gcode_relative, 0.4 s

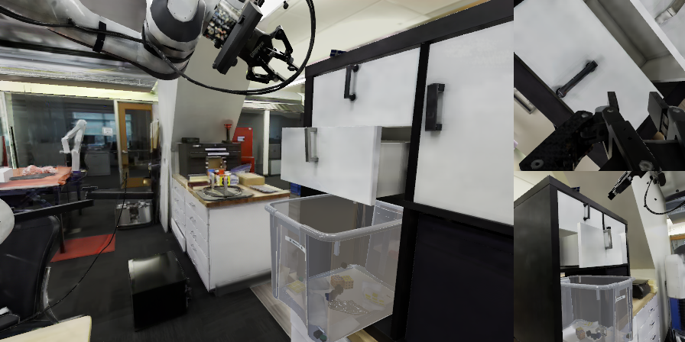R 611 62 691, 89 -9 -45, -27 68 -68, 36. Camera 227 -454 542, 49 86 -15, 87 -49 2

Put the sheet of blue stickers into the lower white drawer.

G91 G1 X26.1 Y2.4 Z40.4 A-12.9 B-1.9 C9.3 S36.2
